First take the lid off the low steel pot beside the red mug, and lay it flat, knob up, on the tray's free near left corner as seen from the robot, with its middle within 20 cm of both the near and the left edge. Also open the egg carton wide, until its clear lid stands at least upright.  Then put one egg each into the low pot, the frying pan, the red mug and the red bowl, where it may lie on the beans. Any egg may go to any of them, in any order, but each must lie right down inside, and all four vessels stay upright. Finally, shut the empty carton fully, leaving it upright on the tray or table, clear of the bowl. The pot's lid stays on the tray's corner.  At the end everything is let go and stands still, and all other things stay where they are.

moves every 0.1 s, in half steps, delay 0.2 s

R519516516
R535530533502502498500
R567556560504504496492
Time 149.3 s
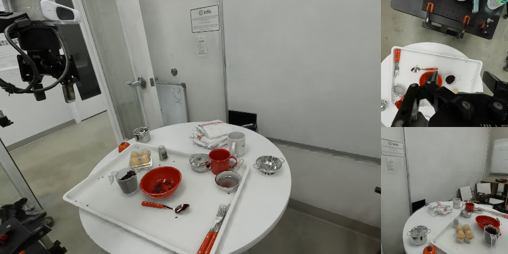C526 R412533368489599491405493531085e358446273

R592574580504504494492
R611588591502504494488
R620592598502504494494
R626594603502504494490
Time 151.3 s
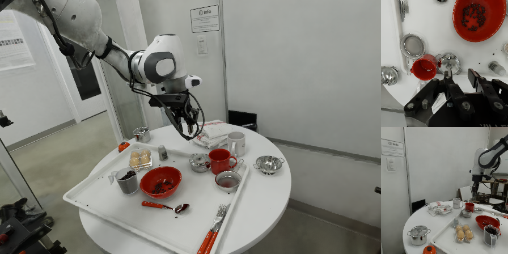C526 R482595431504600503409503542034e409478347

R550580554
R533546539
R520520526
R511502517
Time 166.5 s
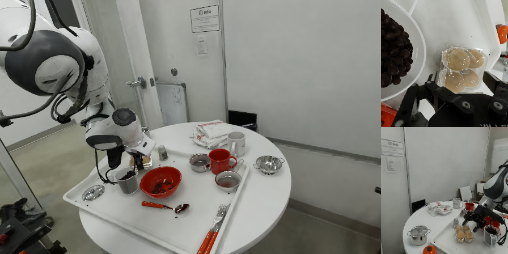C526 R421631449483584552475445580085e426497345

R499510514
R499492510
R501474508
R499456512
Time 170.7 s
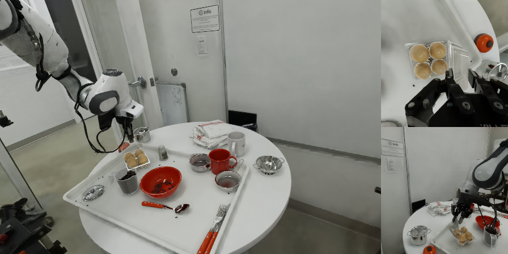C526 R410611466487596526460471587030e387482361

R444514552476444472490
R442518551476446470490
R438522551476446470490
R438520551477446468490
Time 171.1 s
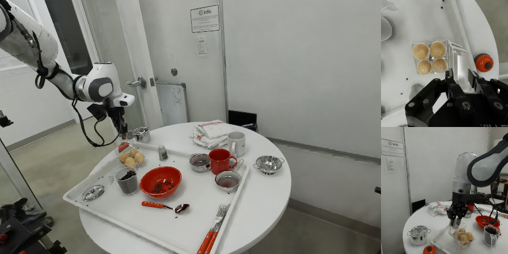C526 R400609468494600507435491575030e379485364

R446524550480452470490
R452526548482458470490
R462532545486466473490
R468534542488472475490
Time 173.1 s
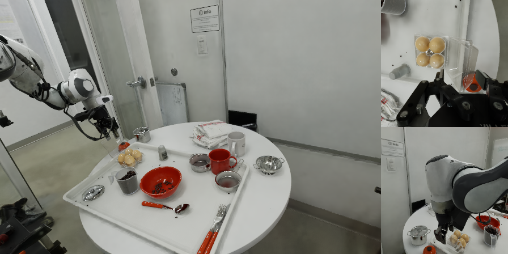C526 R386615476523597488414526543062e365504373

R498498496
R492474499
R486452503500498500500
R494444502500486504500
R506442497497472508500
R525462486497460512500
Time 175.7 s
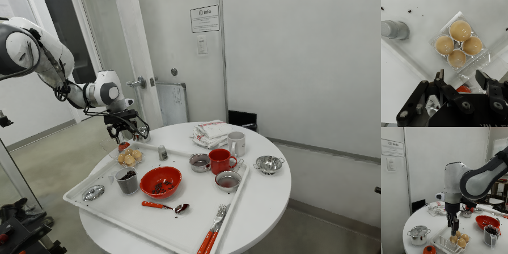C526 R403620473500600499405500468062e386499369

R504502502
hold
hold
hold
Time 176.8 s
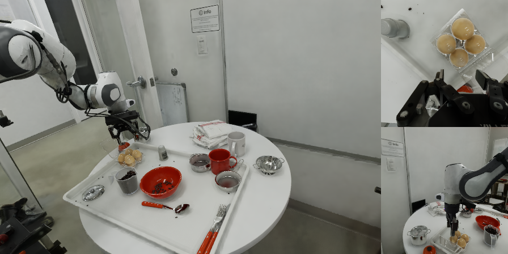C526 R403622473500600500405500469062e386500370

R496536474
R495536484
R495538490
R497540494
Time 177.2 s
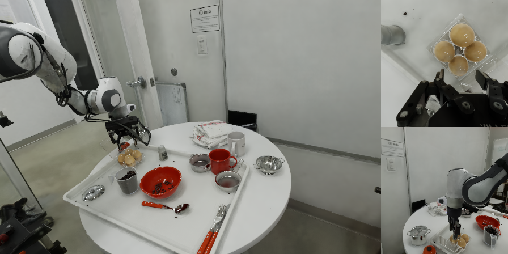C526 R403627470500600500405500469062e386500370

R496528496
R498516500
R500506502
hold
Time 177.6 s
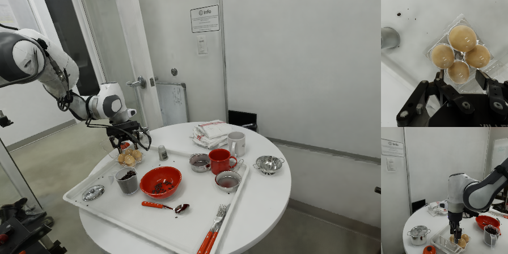C526 R403632468499600499405499469062e386503370

hold
hold
R498500502500504498460
R498500502500502498460
R498500502500502498460
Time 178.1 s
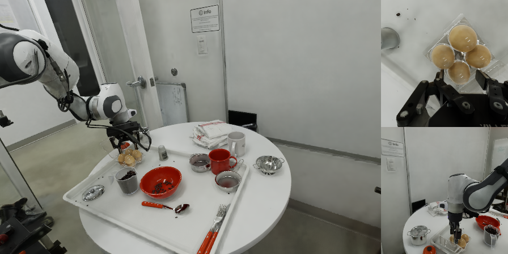C526 R403632469499600500404499470061e386503370

R498500500500500498460
R498502500500500498460
R500502500500500498461
R502502498500498498461
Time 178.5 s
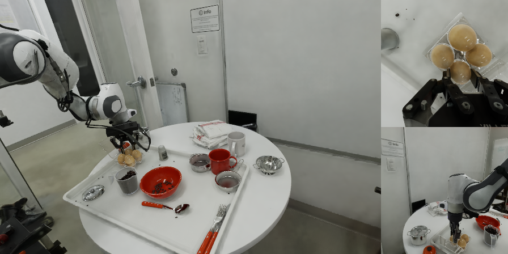C526 R403632469500600500404499472040e386503370

R502502498500498498461
hold
hold
hold
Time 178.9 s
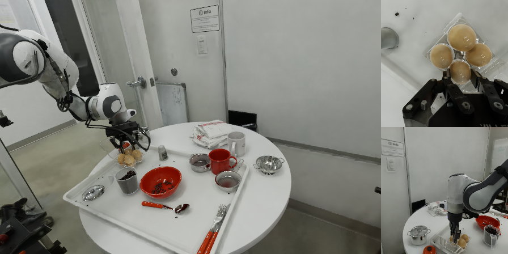C526 R403632469500600500404500471040e386503371

hold
R500482494
R501464490
R501436488
R499408484
R514374477
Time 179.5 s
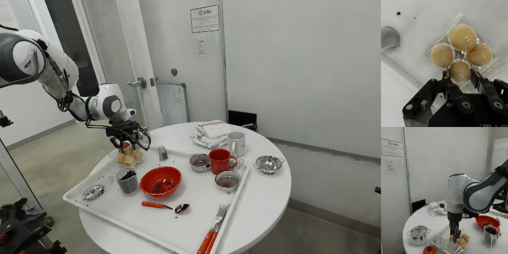C526 R403632470501600501404501471040e386502370

R529352468498500502490
R565376441500500506490
R597410416503500508490
R621448394507498511490
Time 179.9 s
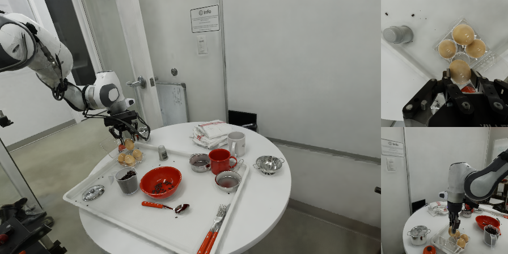C526 R407617471502600504404503472040e387494367

R628472388513496513490
R621482392515496513490
R613482397517496513490
R608476405519496514490
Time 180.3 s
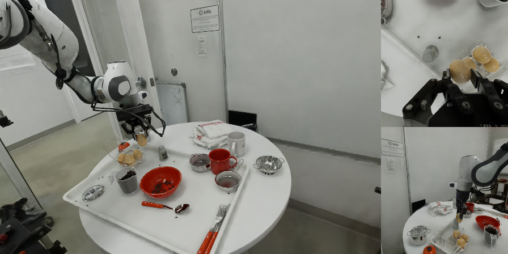C526 R428611459502600508404504473040e395484359

R606474410519494514490
R608472413521494514490
R611472417521494512490
R613472419521494512490
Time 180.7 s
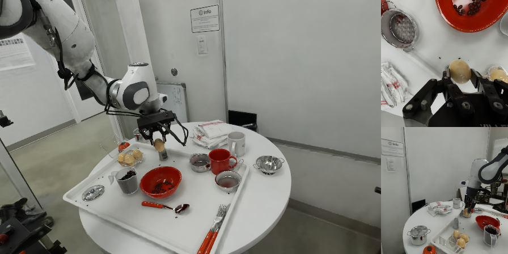C526 R450611445498599515404503474040e407480350

R615472421521494512490
R615472425523494510490
R616476429523494510490
R618480435525494510490
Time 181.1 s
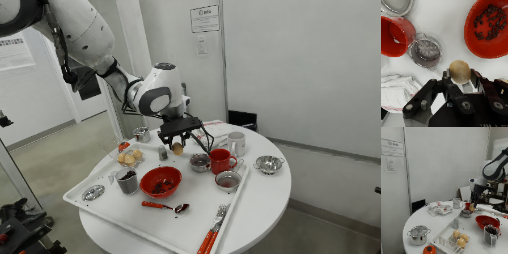C526 R471610431495597523404501474039e418479340

R621482440525494510490
R623486446525494512490
R625490448525494512490
R614504459521494512490
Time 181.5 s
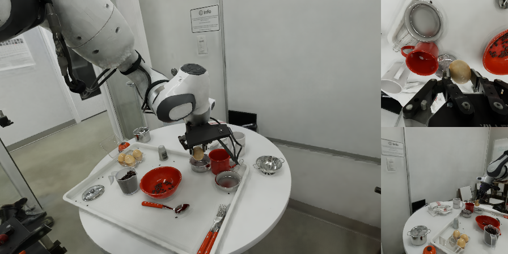C526 R492609417494595532404502474039e428481330

R601516470519494512490
R573524488517494509490
R554526502515494507490
R529514516513494507490
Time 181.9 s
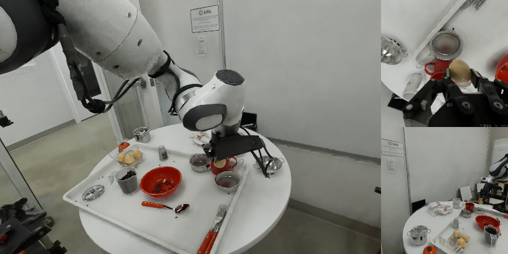C526 R510612405492593537403502474039e436488322

R512498523511494507490
R504484524511494507490
R500476520509492507490
R499474518509492507490
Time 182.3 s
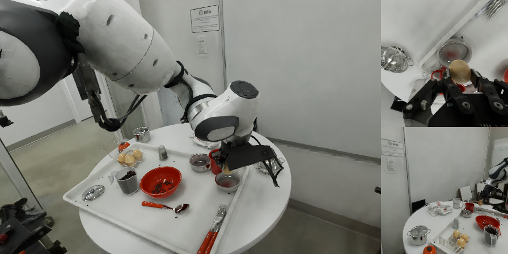C526 R515618404491592538403501474039e440495321

R499476516510494505490
R499480512508496505490
R500490506506498502490
R498496500
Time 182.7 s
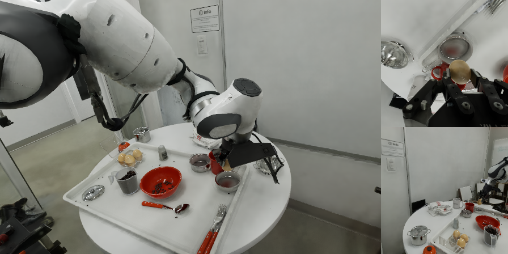C526 R515616406489591540404501472039e440496321

hold
hold
hold
hold
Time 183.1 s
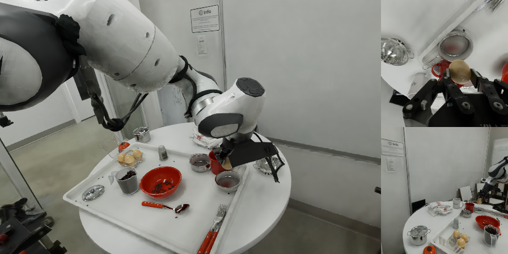C526 R515614406488590542404500471039e440496320

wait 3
R500522506
R499544512
R499564516
R504576522
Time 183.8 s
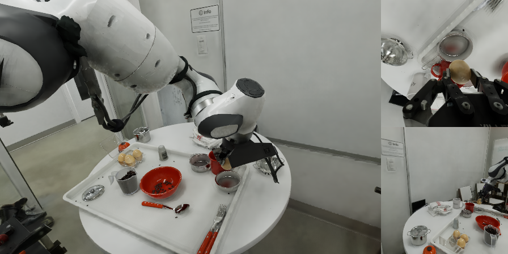C526 R515615406487590542404500471039e440496320

R508574525
R512568523
R514560519498500494490
R515554515498500494490
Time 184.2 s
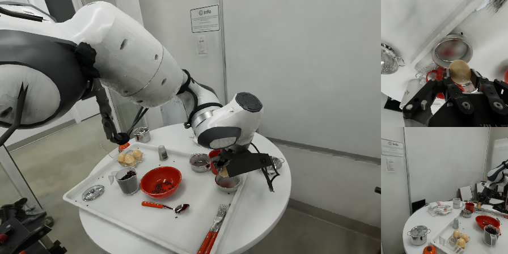C526 R512625408485589542404497471039e442502322

R517538511498500494490
R519524508497500492490
R519514508497500492490
R518508505497500492490
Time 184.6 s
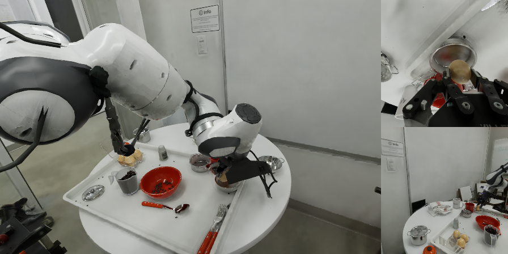C526 R512632409484589543404497471039e443508323

R516506505497500492514
R514508503497500492510
R512510501497500494510
R508508499
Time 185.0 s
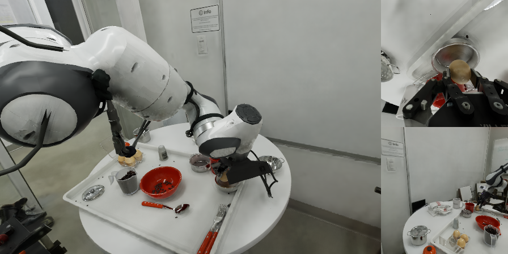C526 R513632410485589543404498472042e443509324

R506506498
R504502496
R502500498
hold
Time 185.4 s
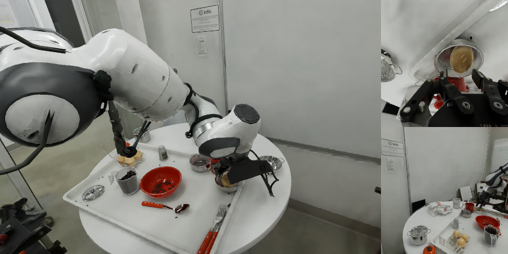C526 R514633410487590542404500471050e443510325

hold
hold
hold
R501478490
R504458480
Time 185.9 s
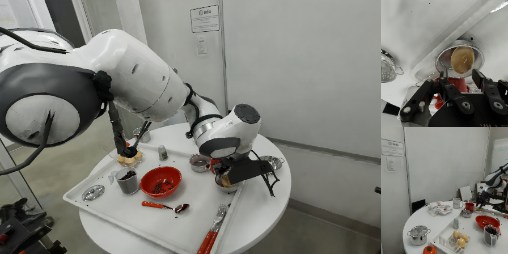C526 R514633410488590542404500471050e443510325

R498426476
R490402473
R457376484498498504500
R424358496496496504500
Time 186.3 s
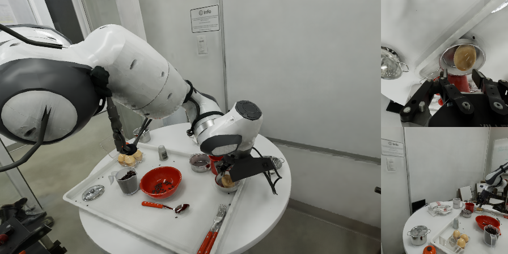C526 R517629410489590543404502472050e442507324

R376384518492494503500
R341418529486490503500
R318456537482490501500
R316480541480490496500
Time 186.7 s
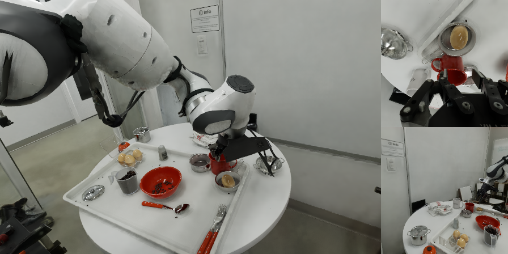C526 R511612413490590541404503471050e438494324

R320492537479490492500
R331492532479492492500
R337490529479492490500
R343486529479492490500
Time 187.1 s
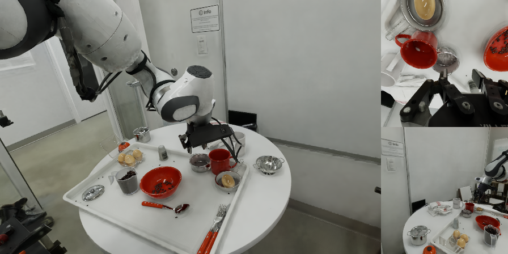C526 R485610425488594533406501466050e428483331

R347484530479492490505
R349484532479492490505
R351486534481492490505
R351486534481492490500
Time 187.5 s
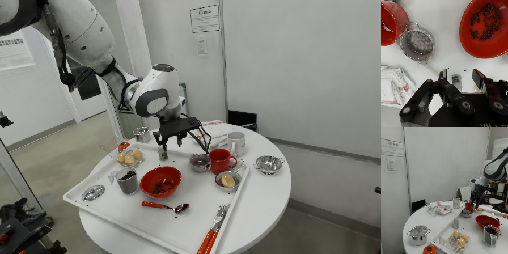C526 R461610434491597523408501461053e417478340

R351488534481492490500
R353490534479492492500
R353490532479492492500
R357488534477492492500
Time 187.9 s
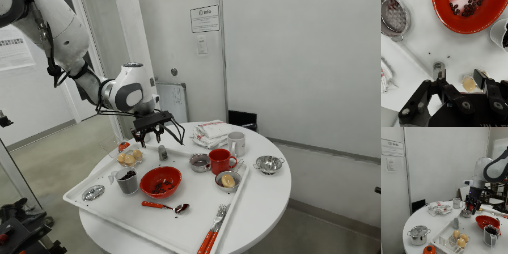C526 R437610445495599516410502456055e405476348

R365500537479492492500
R370512542478494494500
R395540535482496495500
R417564531486498497500
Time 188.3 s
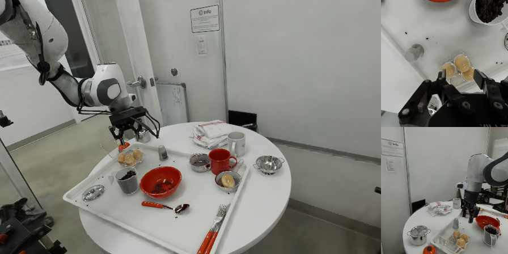C526 R413609453498600507412502452055e393476355

R448574520490498497500
R469574511492500499500
R490550505494500500500
R500526502
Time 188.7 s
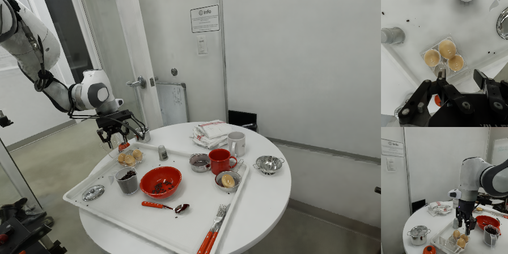C526 R398616458500600502413501450055e386482361

R506508500
R504500498
R502500496
R501500492
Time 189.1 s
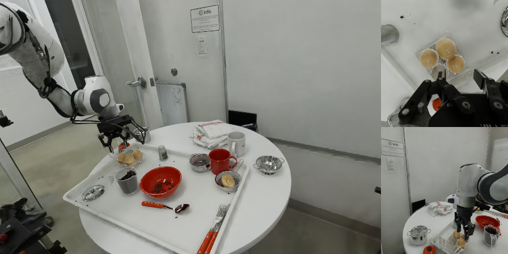C526 R397621459500600501413501450055e386486364

R501502492
R501502492
R499502492
R498500494
R498500496
hold
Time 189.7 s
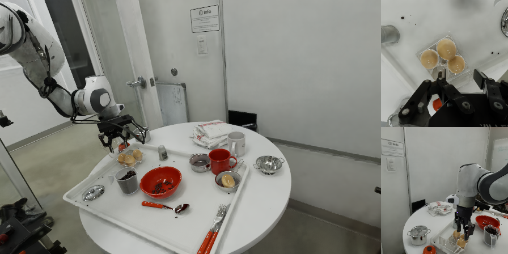C526 R397621459500600501413501450055e386486364

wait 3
R500516502
R500536504500502500500
R502548506
R501554508
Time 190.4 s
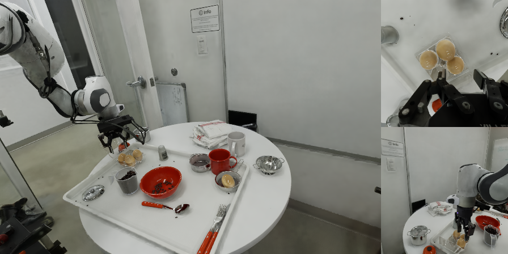C526 R397622458500600500413500450055e386487364

R503554512
R503550516
R503536518506502498500
R503522518506502498500
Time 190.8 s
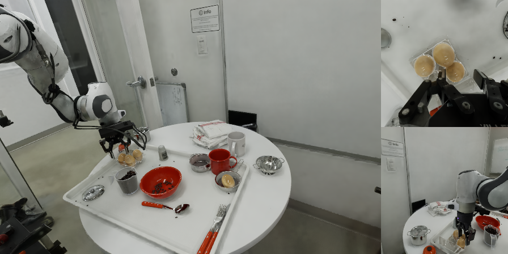C526 R397628457500600498413499451055e386490366

R503512518506502498500
R503504518506502500500
R503504516506502500500
R503504512
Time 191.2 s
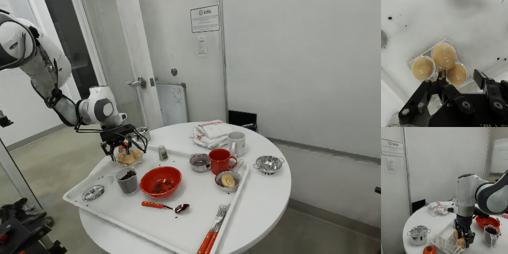C526 R397632457500600497413499451055e386493367

R501506510504502500460
R502506506504502500460
R500504504502500500460
R500500502502500500460
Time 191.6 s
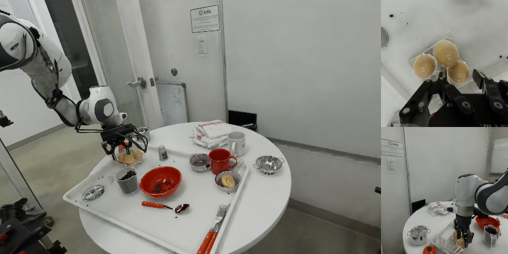C526 R397632459500600499412500452048e386494367

R500500500500500500461
R500500500500500500461
R500500498500500500461
hold
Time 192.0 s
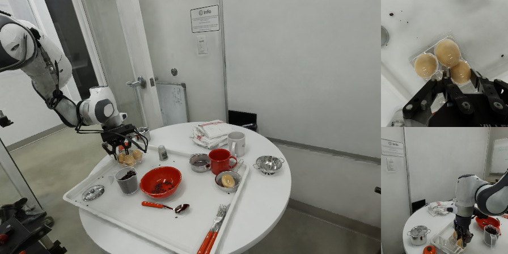C526 R397632459500600500412500452040e386494367

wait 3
R498482496
R499464492
R499436490
R501410486
R516376481
R528354476494498500490
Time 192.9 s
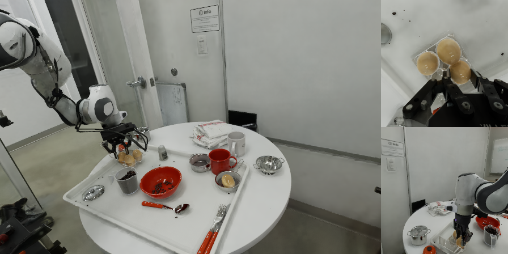C526 R398630460501600501412501452040e386492367

R571376462486488497490
R608408451483480493490
R639450443479472490490
R653476444477468488490
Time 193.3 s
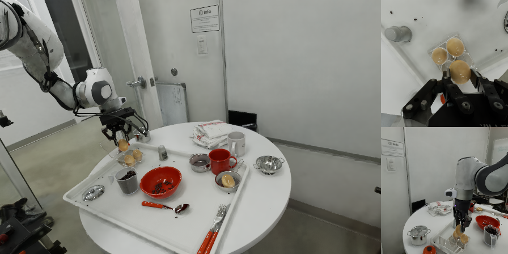C526 R404613461503600501413503451040e387484362

R657488451477466488490
R654492458477464488490
R653494466477464486490
R653496468477464486490
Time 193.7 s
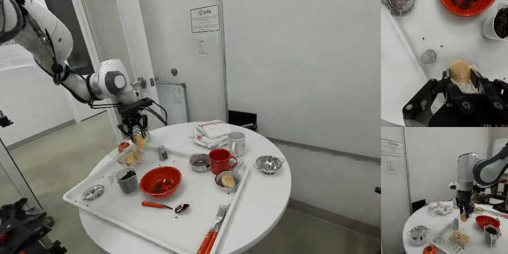C526 R428608454511599493421505439040e392483360

R655496471477464488490
R657496471477464488490
R659498473479466488490
R659502473479468488490
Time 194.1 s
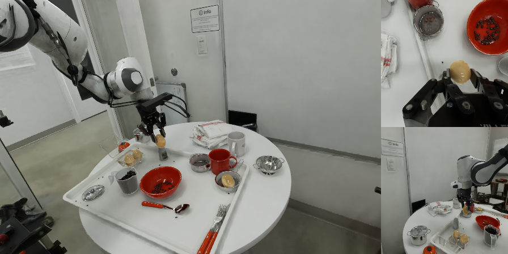C526 R452608448522597487433505426040e398487360

R638518475483474493490
R620532480484480495490
R590540485488486497490
R569542490490490499490
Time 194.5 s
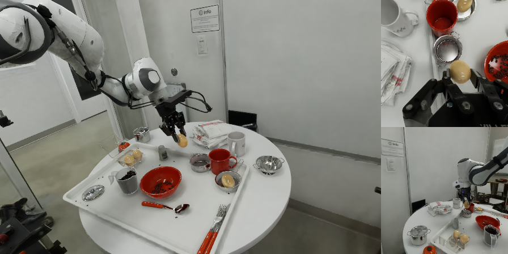C526 R475609444531594483444504417040e404494361

R540528497494494502490
R522512500494496502490
R512500501496496502490
R508492499496498504490
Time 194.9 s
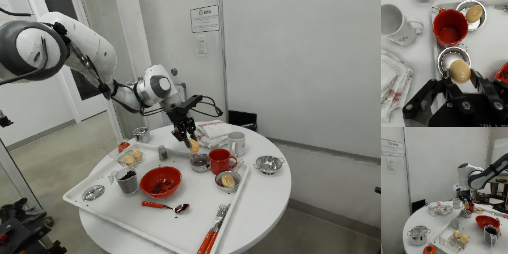C526 R484615442533593482447502415040e408502361

R506492497496498504490
R505494492494498503490
R502496494
R500500496
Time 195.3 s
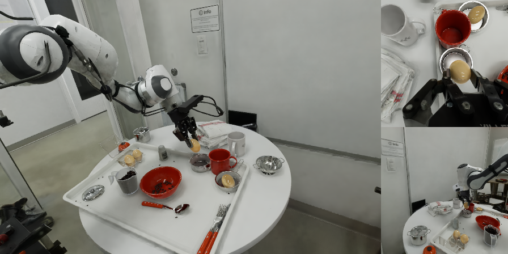C526 R485615443533592482448502415040e409504362

hold
R496502500
hold
hold
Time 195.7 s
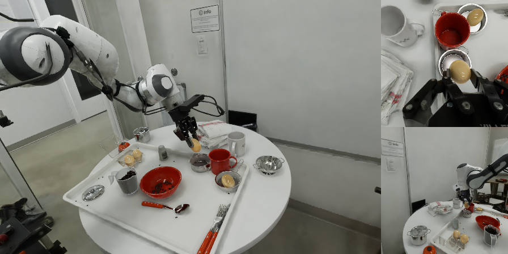C526 R486614442533592480448500414040e409504362

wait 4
R511520493
R521540488
R531560485
R537572487
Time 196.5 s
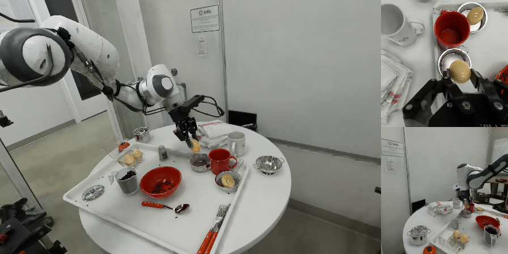C526 R486615442532593480448499415040e410505362

R533570495
R526564502504498496490
R517558507506496497490
R515552511506496497490
